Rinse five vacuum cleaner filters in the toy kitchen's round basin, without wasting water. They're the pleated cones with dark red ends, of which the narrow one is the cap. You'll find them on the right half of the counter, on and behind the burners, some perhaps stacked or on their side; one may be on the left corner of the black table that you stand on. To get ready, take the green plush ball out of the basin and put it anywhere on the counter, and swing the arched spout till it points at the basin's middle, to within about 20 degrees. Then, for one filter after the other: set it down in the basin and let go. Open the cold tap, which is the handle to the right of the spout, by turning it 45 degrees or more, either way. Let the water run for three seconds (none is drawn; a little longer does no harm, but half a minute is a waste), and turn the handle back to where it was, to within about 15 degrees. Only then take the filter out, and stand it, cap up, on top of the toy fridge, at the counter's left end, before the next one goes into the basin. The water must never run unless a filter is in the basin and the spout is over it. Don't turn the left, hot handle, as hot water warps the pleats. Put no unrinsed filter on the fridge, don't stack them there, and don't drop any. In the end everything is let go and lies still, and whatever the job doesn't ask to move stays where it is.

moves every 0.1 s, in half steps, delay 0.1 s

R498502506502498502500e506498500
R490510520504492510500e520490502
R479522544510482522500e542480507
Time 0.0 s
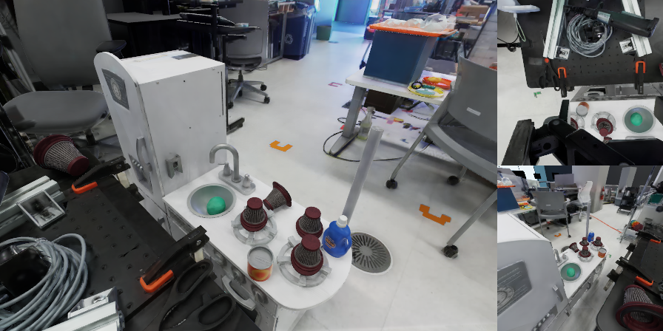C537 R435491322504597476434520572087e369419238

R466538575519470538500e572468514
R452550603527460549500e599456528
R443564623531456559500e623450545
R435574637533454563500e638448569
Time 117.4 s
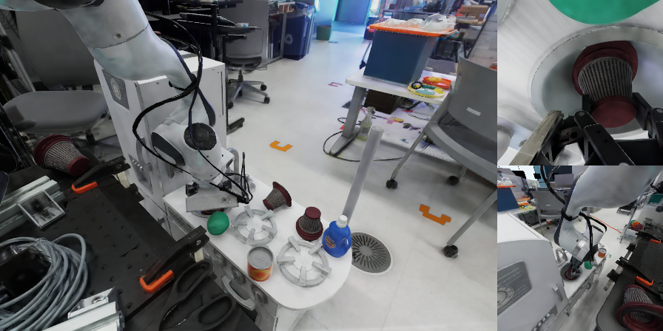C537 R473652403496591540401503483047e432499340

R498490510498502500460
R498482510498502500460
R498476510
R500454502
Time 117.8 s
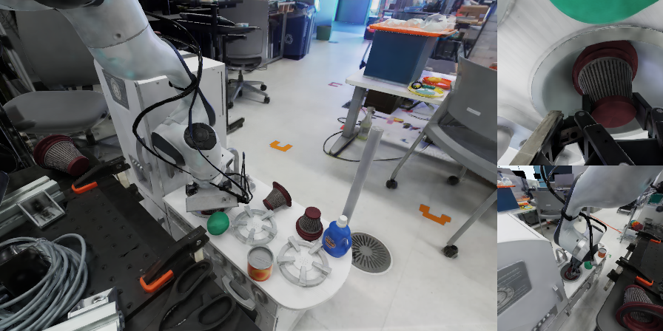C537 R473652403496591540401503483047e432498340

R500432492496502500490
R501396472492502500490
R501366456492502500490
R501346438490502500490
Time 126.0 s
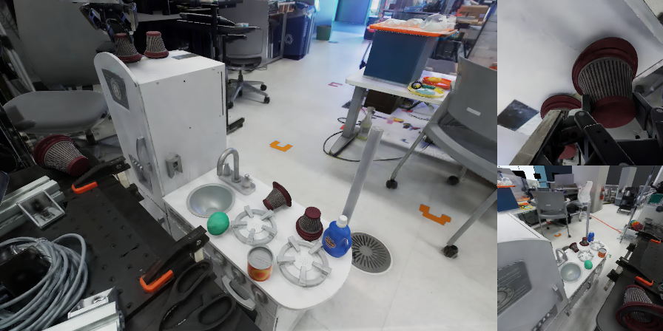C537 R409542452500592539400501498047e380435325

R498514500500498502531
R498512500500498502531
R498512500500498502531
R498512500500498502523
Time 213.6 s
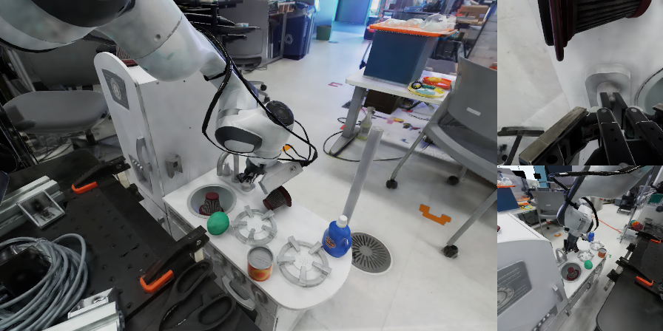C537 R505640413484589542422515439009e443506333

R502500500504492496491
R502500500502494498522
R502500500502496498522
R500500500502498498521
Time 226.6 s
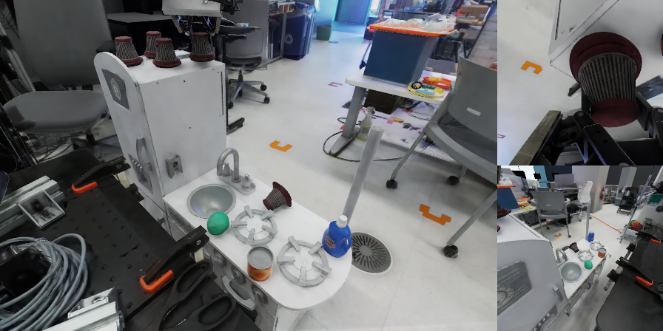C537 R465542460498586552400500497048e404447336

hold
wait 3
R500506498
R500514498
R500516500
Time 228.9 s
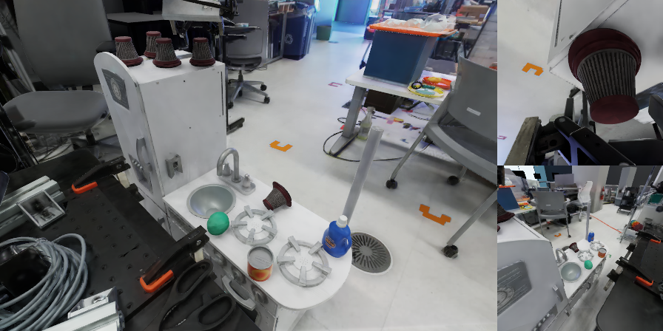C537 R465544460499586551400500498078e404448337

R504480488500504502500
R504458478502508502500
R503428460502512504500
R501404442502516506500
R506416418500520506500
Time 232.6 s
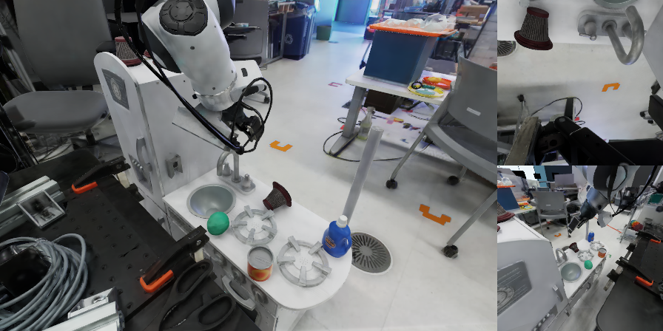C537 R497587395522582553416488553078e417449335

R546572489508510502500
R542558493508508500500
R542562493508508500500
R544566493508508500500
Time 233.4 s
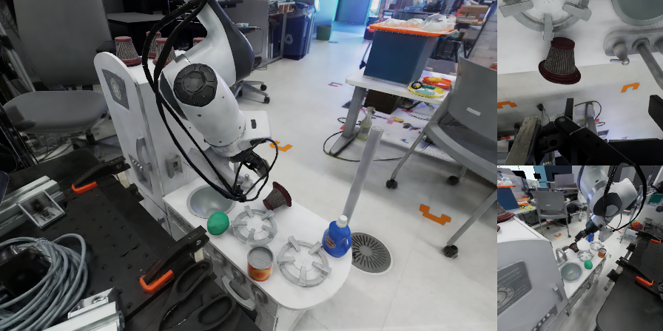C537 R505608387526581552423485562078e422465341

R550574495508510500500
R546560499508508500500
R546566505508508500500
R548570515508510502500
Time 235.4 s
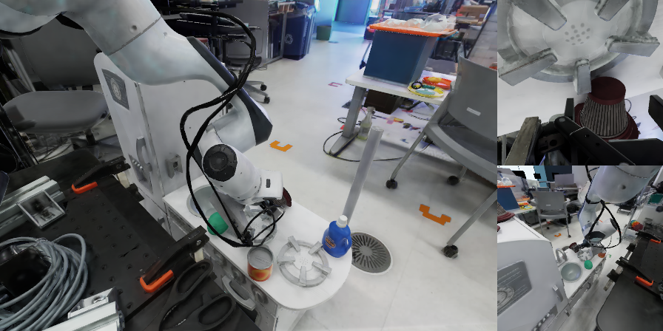C537 R518642389534579551437478575078e434501339

R514498512
R512496510
R512496510
R512496508
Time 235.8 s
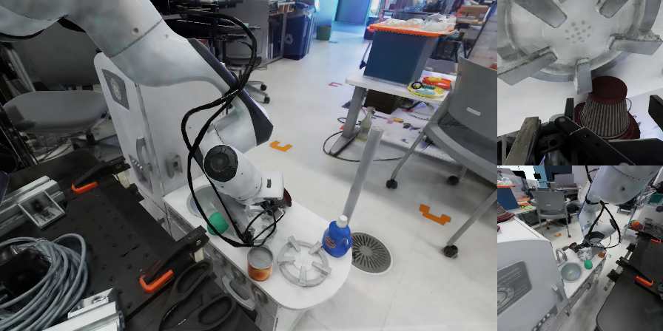C537 R519642389534579551437478575078e435502339

R508498504
R504500502
hold
hold
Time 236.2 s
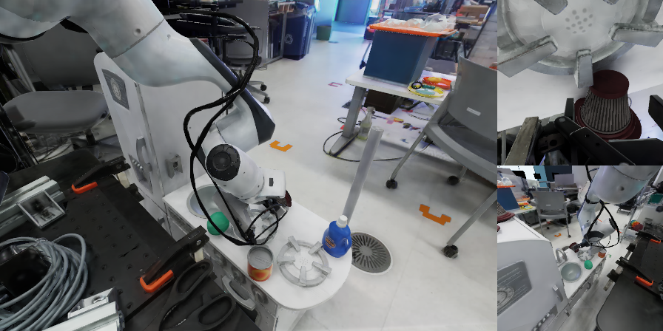C537 R521641390535578552437479575078e435502338

hold
hold
hold
hold
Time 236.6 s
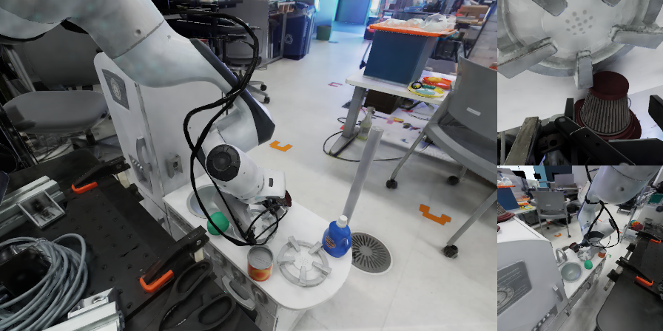C537 R520642390535578552437479575078e435503338

R502504502
R504508506
R506514510
R506518510
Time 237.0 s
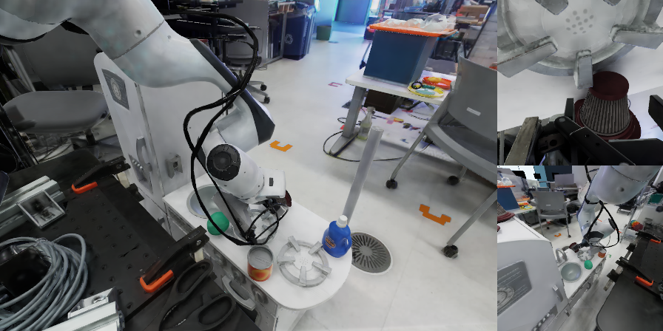C537 R521642391534579551436480574078e436503338

R508520512500504504500e520526484
R508520512e522526482
R510518514502506504500
R512516512504504502500
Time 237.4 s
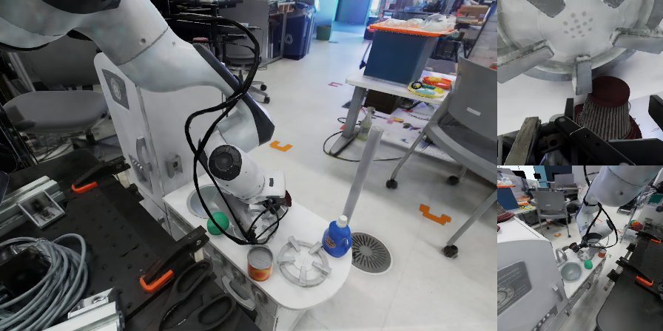C537 R521644392534579551436480574078e437506337

R510518510502504502495
R506522510502504502495
R504524512
R502520512e514530482
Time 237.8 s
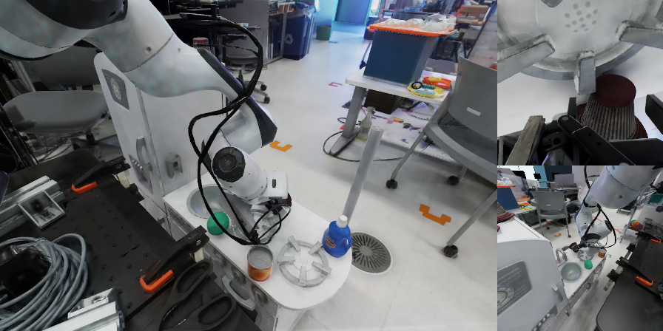C537 R523646393535579551436480574073e439509335

R502520512e516532480
R506520512
R508514510
R504514506
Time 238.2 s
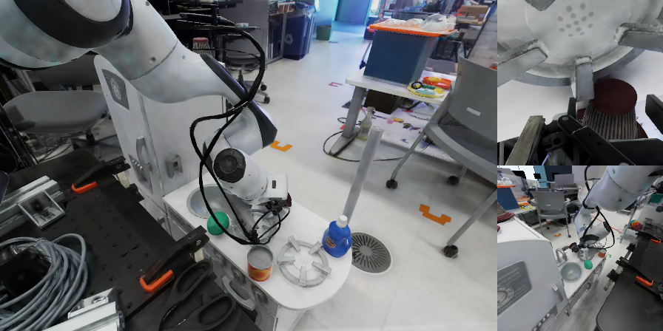C537 R523648394535579551437479575073e441512333

R498512504
R494510504
R492508504
R492508504
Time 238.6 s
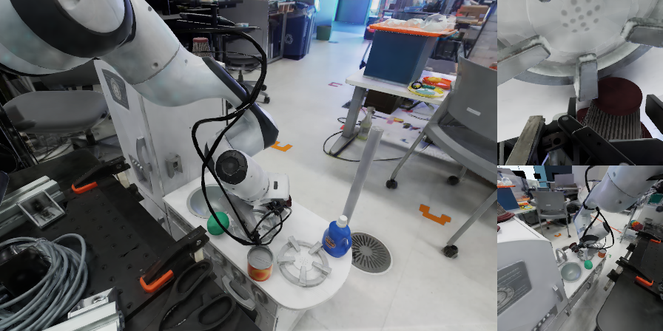C537 R524648395535579551437479575073e441514332

R494508502
R496506500
R498504500
hold
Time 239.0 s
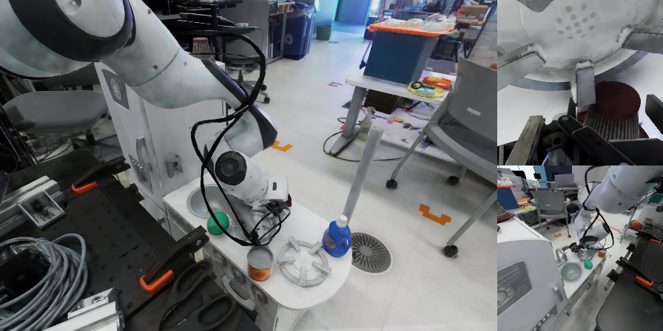C537 R524649395535579551438478575073e441515331

hold
R500498500
R500496498
R498496498498498500460
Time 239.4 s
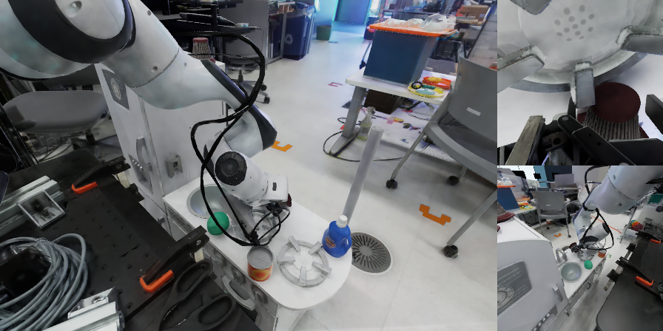C537 R524649395534579551438478575073e441515331

R498496498498498500460
R498496498498500500460
R498498498500500500460
R498498498500500500460
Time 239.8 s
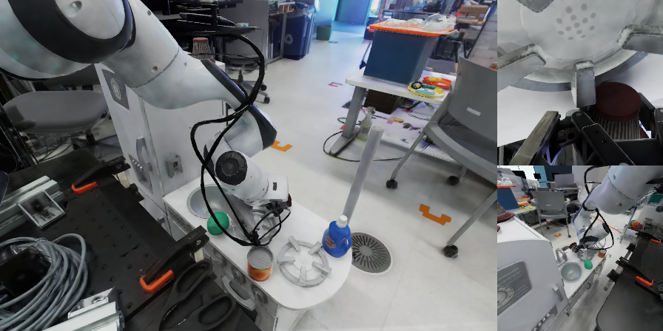C537 R524649395534579551438479575052e441515331

R498498498500500500460
R498498498500500500460
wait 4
R498490498
R498482498
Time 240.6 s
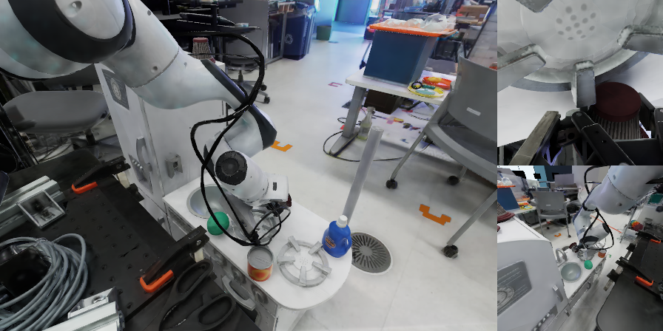C537 R524649395534579551438478575052e441515331

R498466500
R500454500
R500436502
R500422504e512406518
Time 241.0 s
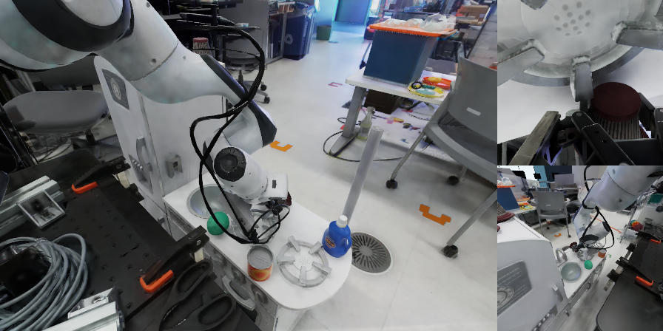C537 R523647395535579550439479576052e441511333

R500420504e514406514
R498424504
R496446504
R494464504
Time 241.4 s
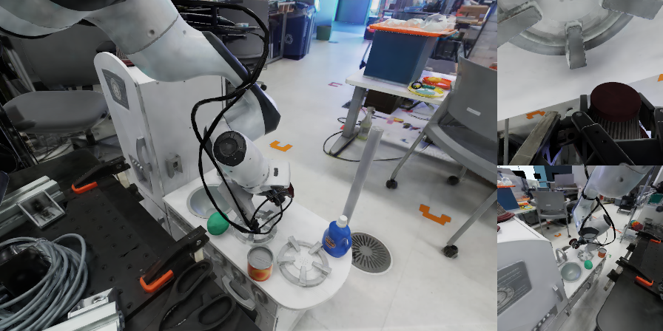C537 R524638394536580549439480577052e441502335

R494480506504496502490
R496488508504496502490
R498490510504494500490
R500488510506494500490
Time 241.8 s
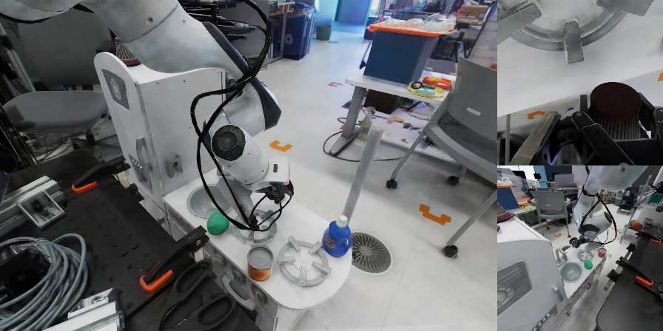C537 R523636394535580548439480577052e441498336

R504488510506496500490
R506488506
R506492504
R504496502
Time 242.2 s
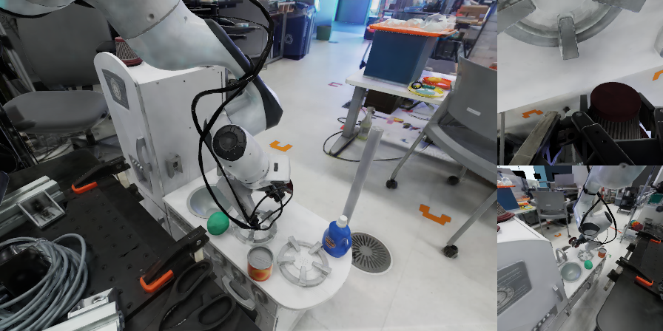C537 R523635395534579551438479575052e442497335

hold
R496504500
R496506500
R498504500
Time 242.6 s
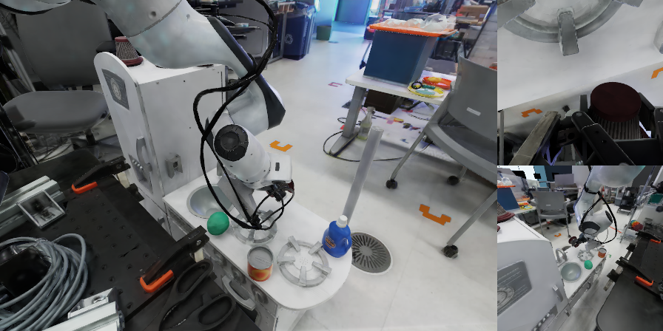C537 R524634395534579551438478575052e443496335

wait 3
R492500500502504508490
R482498500508506516490
R468494499515512530490
R462488495519516540490
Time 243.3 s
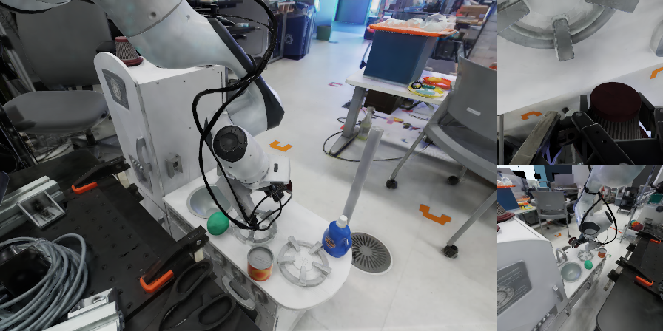C537 R522635395532579552439475575052e444496334

R458480493523520546490
R458474491523520550490
R454470489525522551490
R450468489523522552490
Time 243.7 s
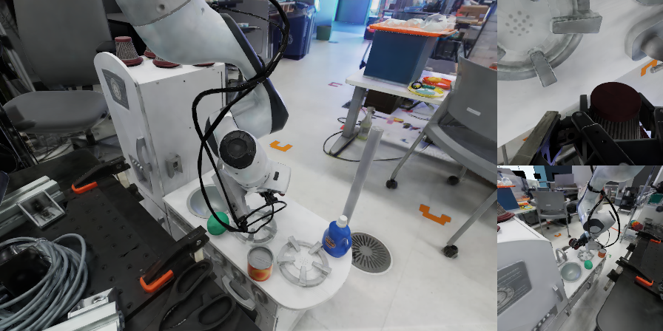C537 R516634396521578559452456576052e450491331

R448466487523522552490
R448466487523520552490
R448466487521520554490
R448468485519522556490
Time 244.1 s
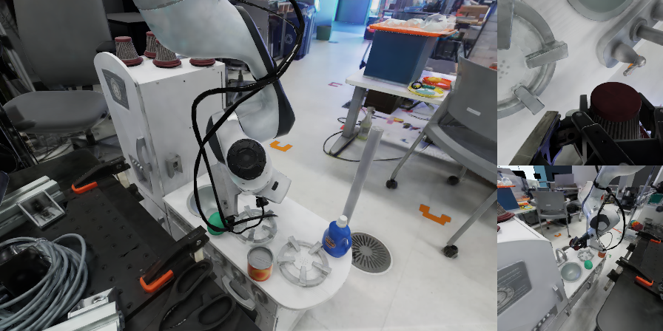C537 R510630395509574567472437573052e455484325

R448472487515522556490
R448478487511522556490e518470478
R448486491507522558490e512478484
R448492491501522558490
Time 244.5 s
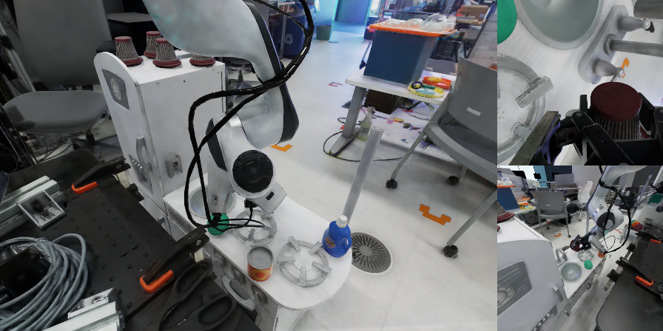C537 R503627395499568573496427568052e459481321

R448500495495522558490
R450506495491522558490
R452514499487522558490
R454520499483522556490
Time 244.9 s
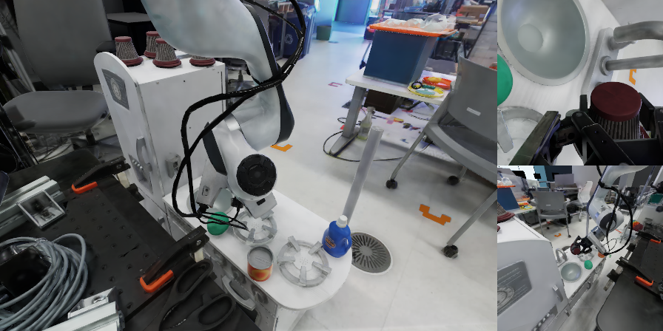C537 R496627395490567574519429568052e460480321

R456528499479522556490
R456536501475520557490
R456544503473518555490
R458548507473518555490
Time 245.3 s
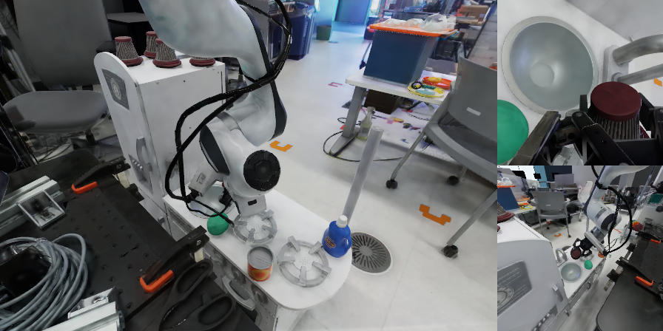C537 R488629395477568570545444569052e459481321

R462552509473518553490
R466556507471518553490
R468558507471518553490
R468558507471518553490
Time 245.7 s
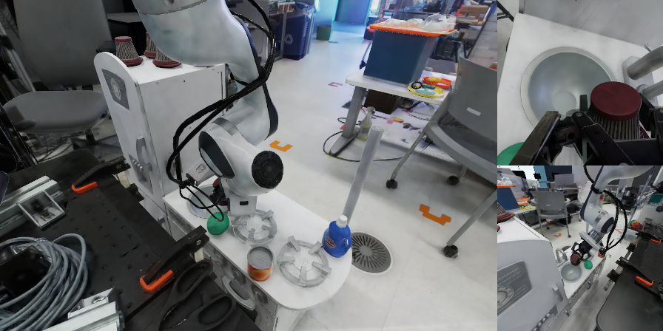C537 R480632397465568565562465570052e458485323

R468558509471518553490
R466560509469516551490
R470564519471514545490
R475566527475510537490
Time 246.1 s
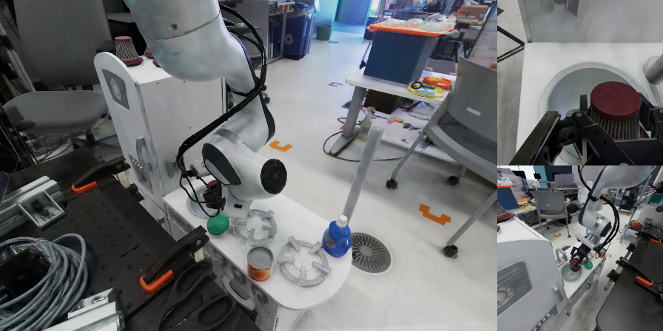C537 R474637399454564562574489566052e457492324

R483560524481506526490
R488560520484504516490
R494556516486502510490
R498552512488500506490
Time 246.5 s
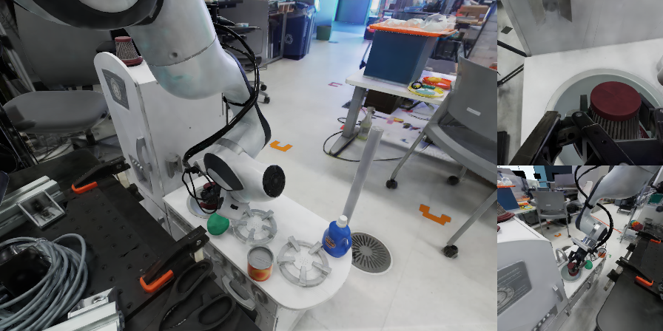C537 R471642403450562561577501564052e455501325

R500544508490498506490
R498542504490498504490
R498540502490498504490
R496540502490498504490
